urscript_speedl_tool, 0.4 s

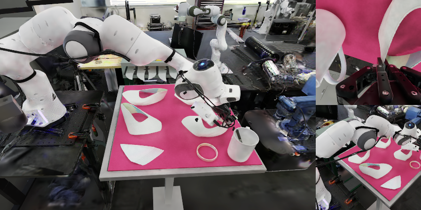R 320 564 565, 49 87 5, -37 16 92, 6. Camera 632, 0 63 78, 100 0 0

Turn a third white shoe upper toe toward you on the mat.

speedl(in_tool([-0.002, 0.001, -0.002, 0.00, 0.00, 0.00]), a=5)
rq_move(255)
